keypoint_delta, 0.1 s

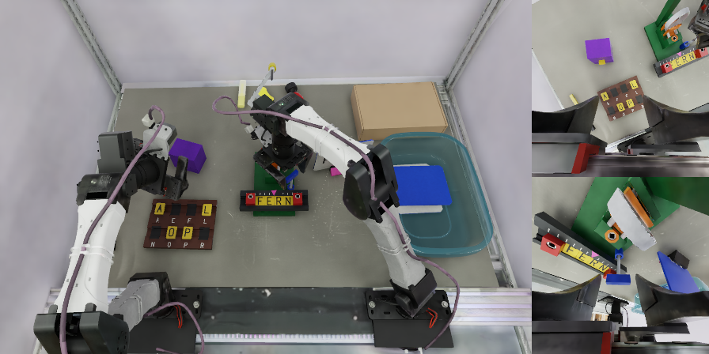R 38 862 489, -2 100 1, 73 1 69, 72. L -265 758 434, 29 71 64, 91 0 -41, 91. Camera 959, -3 87 49, 100 4 0

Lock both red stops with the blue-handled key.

R501491499493501502500500509 L500500500504499498496499502
